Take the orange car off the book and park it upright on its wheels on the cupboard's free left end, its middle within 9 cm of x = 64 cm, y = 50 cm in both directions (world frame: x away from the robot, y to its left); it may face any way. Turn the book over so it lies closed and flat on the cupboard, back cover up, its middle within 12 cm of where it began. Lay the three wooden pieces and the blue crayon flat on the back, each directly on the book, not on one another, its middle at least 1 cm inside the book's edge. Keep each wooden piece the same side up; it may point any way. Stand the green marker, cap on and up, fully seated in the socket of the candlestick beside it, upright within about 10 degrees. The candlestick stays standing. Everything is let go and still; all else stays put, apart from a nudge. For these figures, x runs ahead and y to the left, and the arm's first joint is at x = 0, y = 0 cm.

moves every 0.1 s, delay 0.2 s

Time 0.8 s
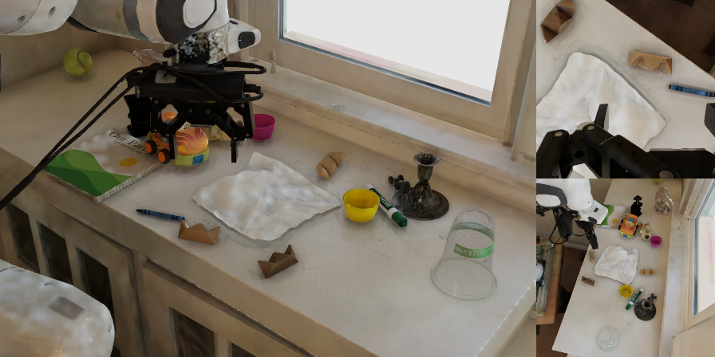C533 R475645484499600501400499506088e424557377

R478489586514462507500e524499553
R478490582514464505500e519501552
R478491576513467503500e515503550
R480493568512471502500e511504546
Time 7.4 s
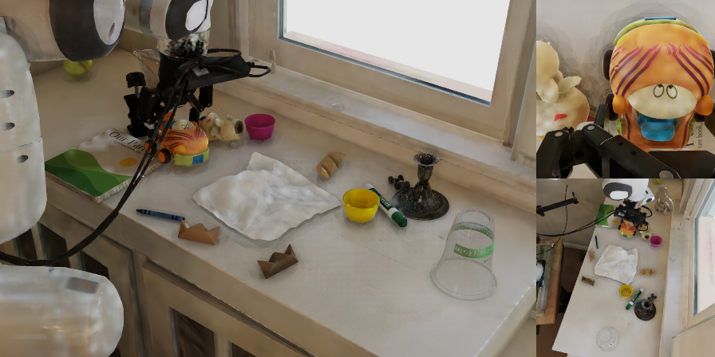C533 R457668541485599500426489433088e435566431

hold
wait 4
R499499499500500500460
R499499499500500500460
R499500499500500500460
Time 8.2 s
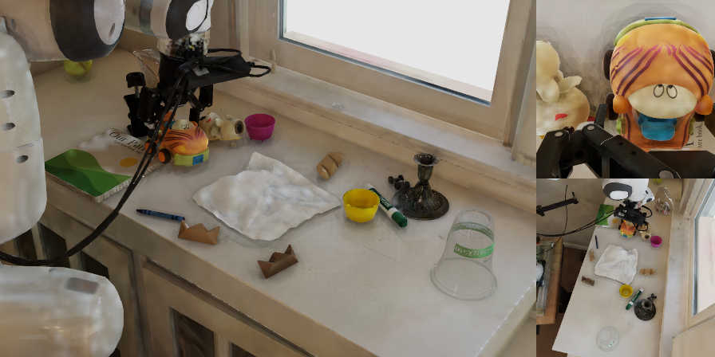C533 R456668541485599500426489433086e435566431

R500500499500500500460
R500501499500500500460
R500501499500500500460
R500501499500500500460
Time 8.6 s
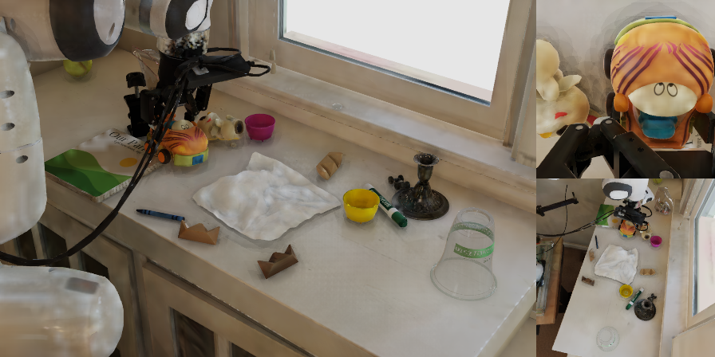C533 R456668541485599500426489433066e435566431

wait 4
R500495499
R500489498
R498476495
R497464493
R488459489
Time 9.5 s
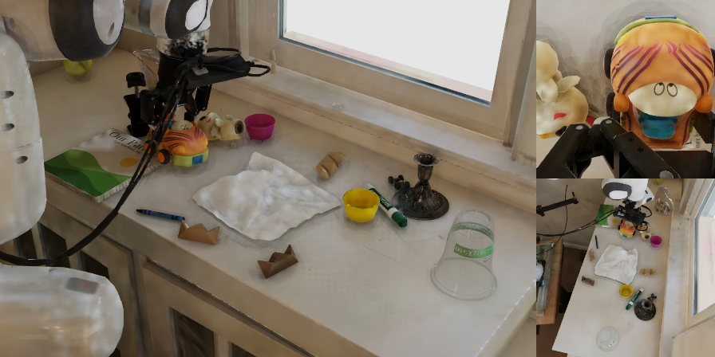C533 R456667541485599501426489433066e435566430

R479459487
R467467486
R459476486
R454483485
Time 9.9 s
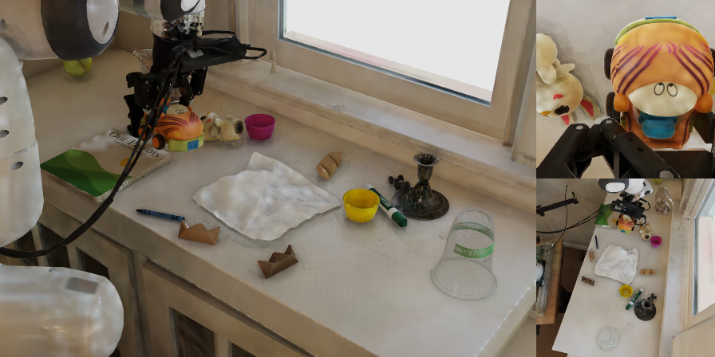C533 R454658539485599502427490433066e435563425

R453486485
R454488489
R455488492
R455489499500501498490
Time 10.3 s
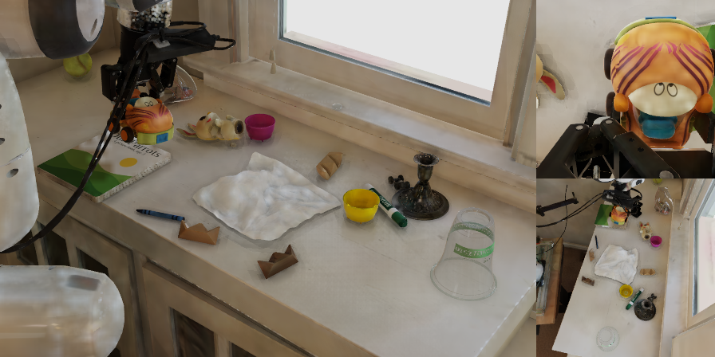C533 R440653536485599501427489433066e432561420

R456491505501501497490
R457494513502501497490
R458496520503501496490
R461498526504501496490
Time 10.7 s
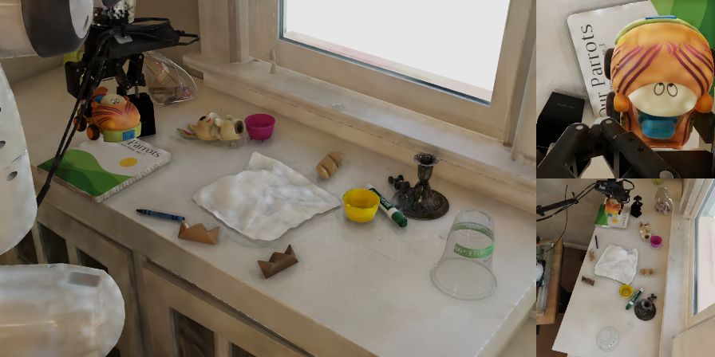C533 R426651535486599501427490432066e430560417

R463500532504501496490
R464502538503501497490
R465503543503501497490
R466504547502502497490
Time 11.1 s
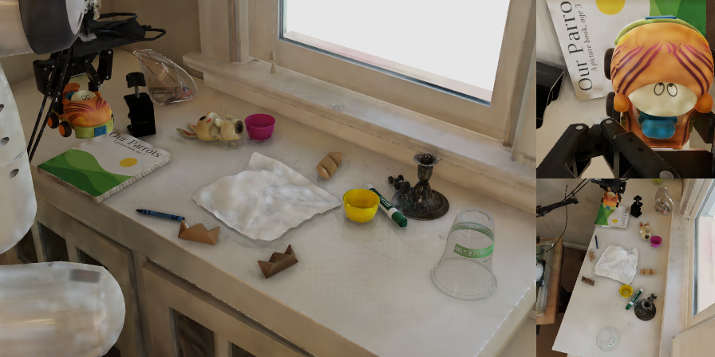C533 R414651538489599504427495432066e427560419

R467505549502502497490
R468506551501501498490
R469506553501501498490
R470507554
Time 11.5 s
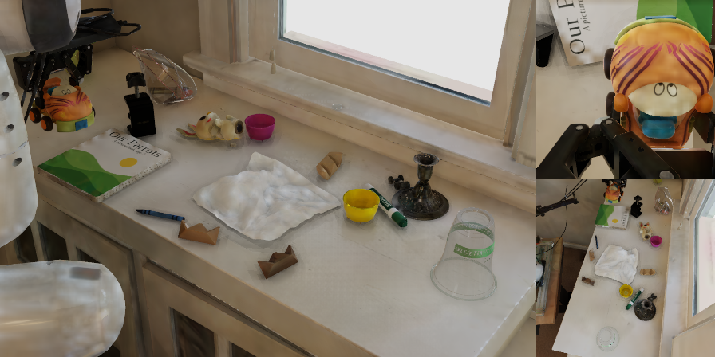C533 R404653547491599506427498432066e424564426

R471508553
R471508552
R472508551
R474510547
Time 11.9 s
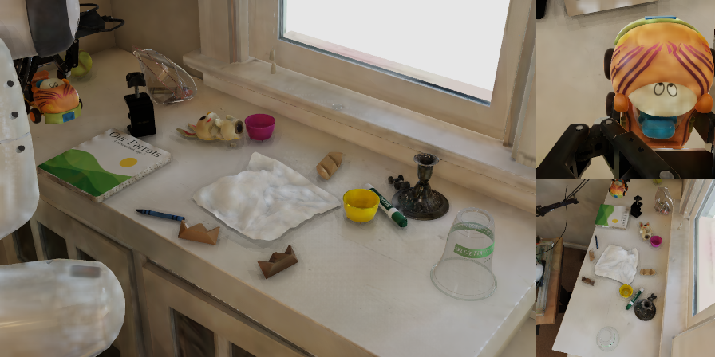C533 R395655559492599509427500432066e421570436

R477513542
R484510531
R489514522
R492516515
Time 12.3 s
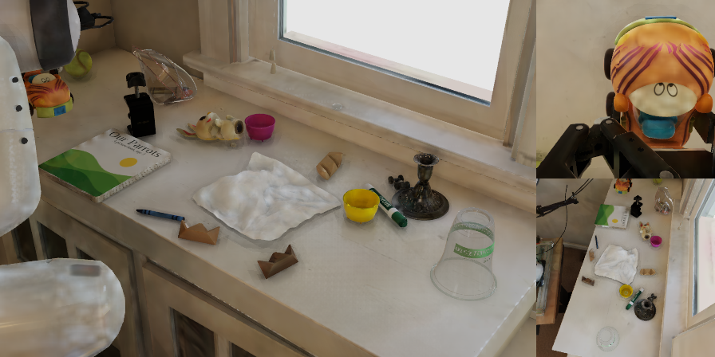C533 R389658570492599509427500432066e418579447

R494515510
R495515507
R495513507
R495511507
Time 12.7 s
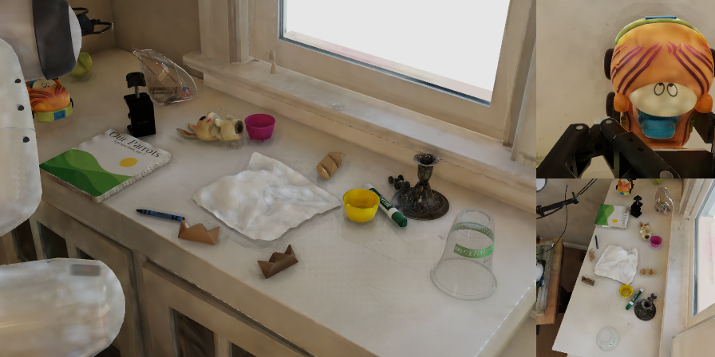C533 R388662573492599508427499432066e417583451

R495510507
R495510508
R495510508
R495510508
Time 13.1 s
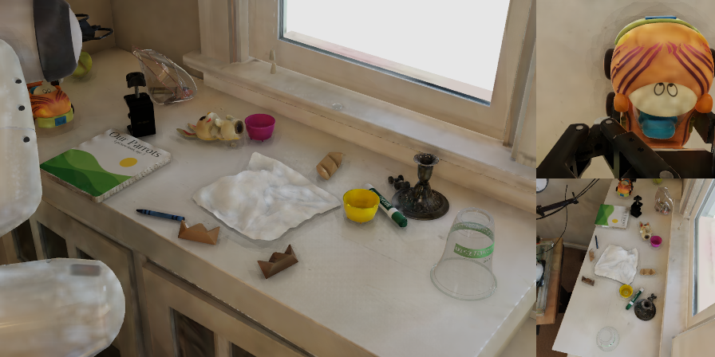C533 R388665573492599506427499432066e416584452

R495509507
R495509507
R495507506
R495506506
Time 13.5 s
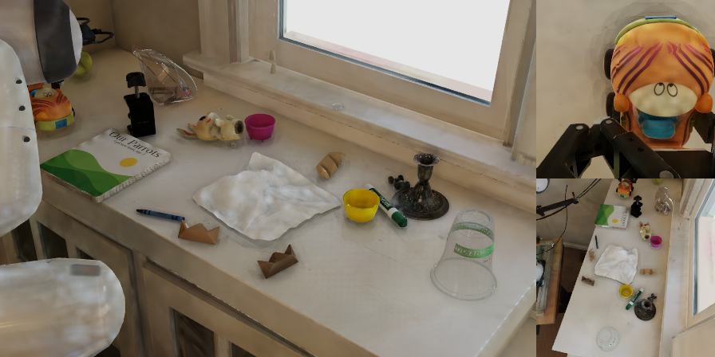C533 R388667573492599506426499432066e416585452

R495504505
R495504505
R495504505
R495504505
R496503505
R498502505
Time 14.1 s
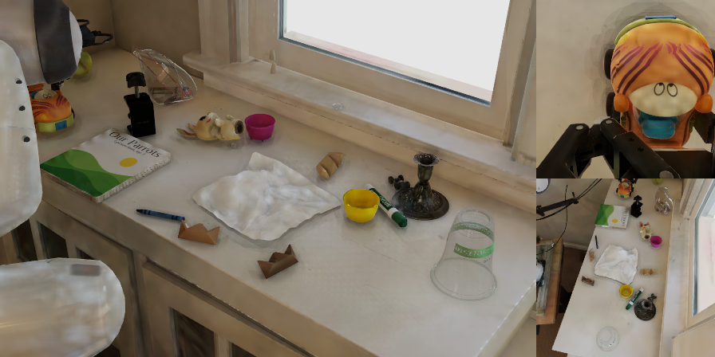C533 R387668574492599507426499432066e416586453

R500501504
R501501504
R502501502
R502500501
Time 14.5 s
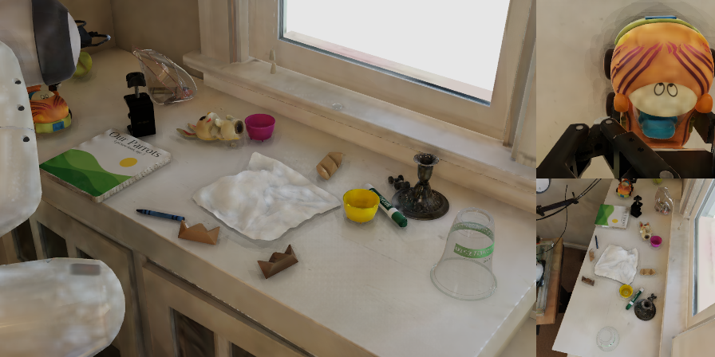C533 R386669574493599507426499432066e415586453

hold
hold
R501500498
R500500497
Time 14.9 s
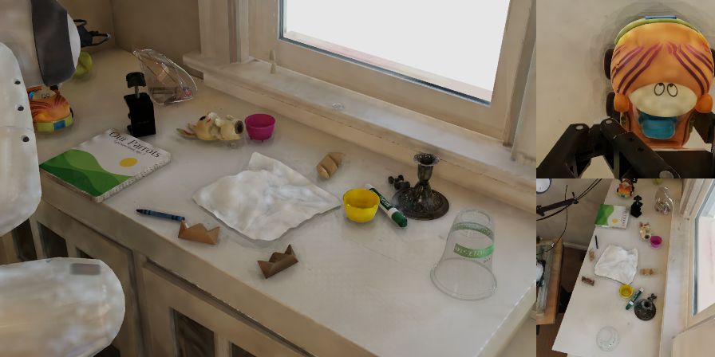C533 R386669575493599508426500433066e415587454

R500500497
R500500497499500500522
R500500497499500500522
R500500498499500500522
R500500498500500500515
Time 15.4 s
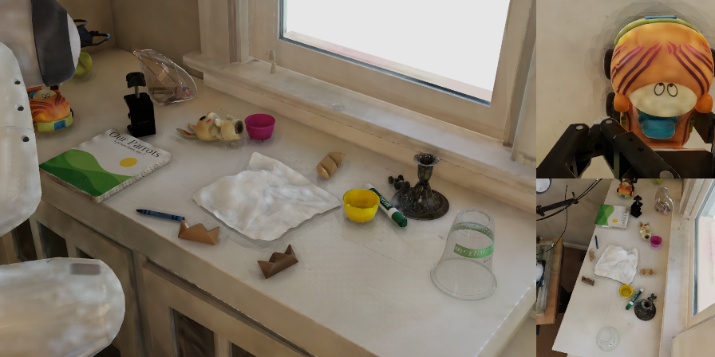C533 R386669575493599508426500433069e415587454

R500499499500500500506
hold
hold
hold
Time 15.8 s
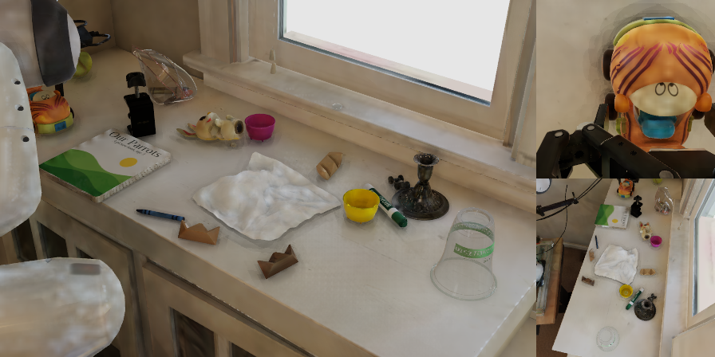C533 R386669575493600507426500433087e415587454

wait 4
R500494500
R500488500
R500473500
R500459499
R500454498
R500455498
R502465493501500498500
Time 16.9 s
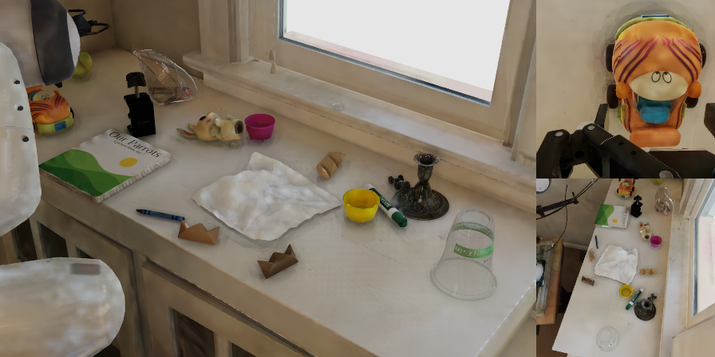C533 R386662575493600507426500432087e415586453

R503475489502500496500
R506484478504500493500
R509490466505500490500
R511492457507500488500
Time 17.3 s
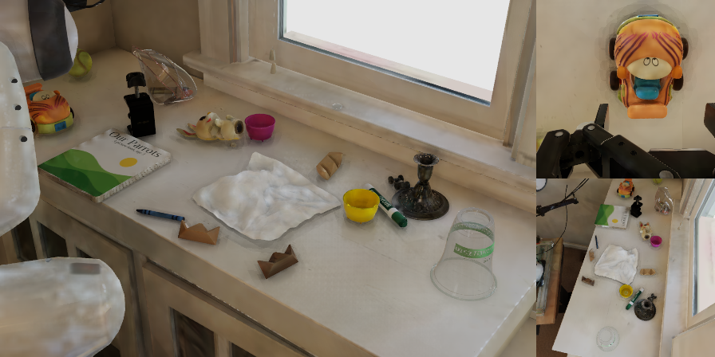C533 R387650574495599509426502432087e415583450

R513493451509499488500
R513493446509499488500
R514494443510499488500
R514496442510498488500
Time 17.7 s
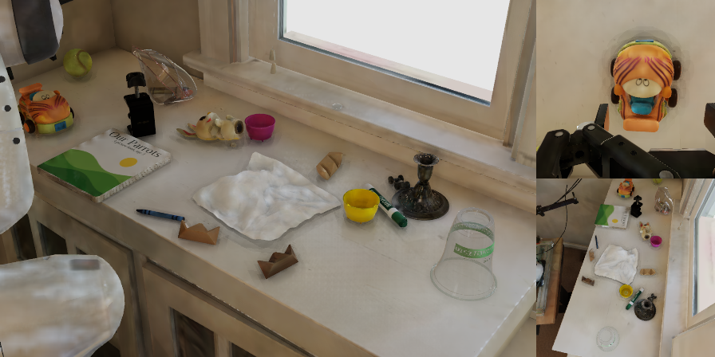C533 R389647565508599514427516433087e415574440

R514498442510498488500
R513501443511497489500
R512503444511497489500
R511507445512496490500
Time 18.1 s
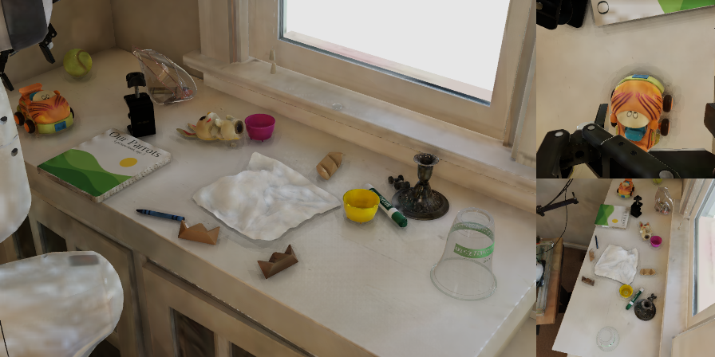C533 R394644552523595522431532435087e417564424

R510510445512496490500
R508514446512495490500
R507517447512495491500
R505520449512494492500
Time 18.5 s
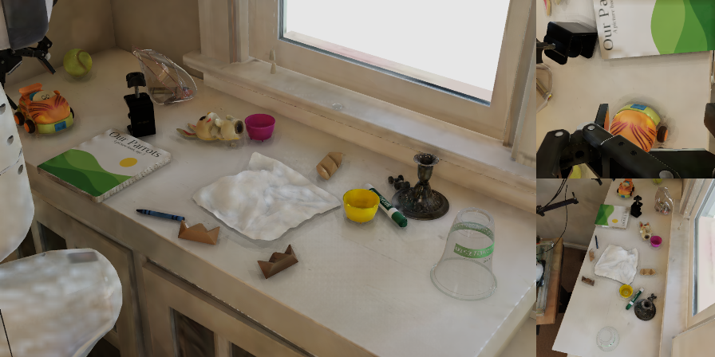C533 R399645538536588532437548438087e422558411

R504522451512494492500
R504524452512494492500
R504525453512494493500
R503526455512493493500
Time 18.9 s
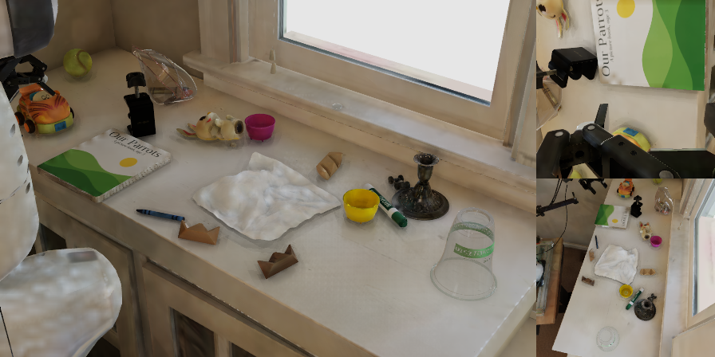C533 R402651526545579542445562443087e426556400

R503524458511494494500
R502518467508494496500
R501515472506495497500
R501511477506495498500
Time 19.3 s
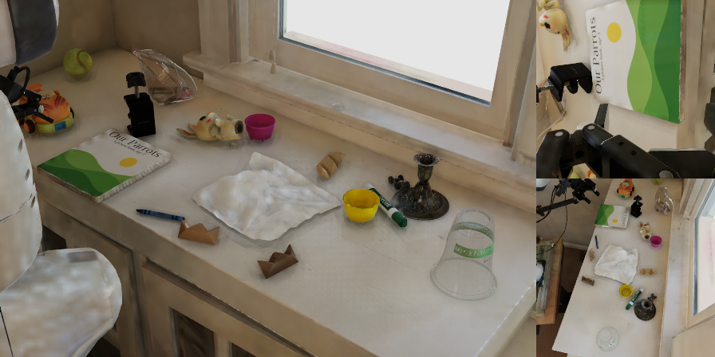C533 R405658514551569552454573449087e428555393

R501510479505495498500
R500509481505496498500
R500508483504496498500
R500506486503496498500
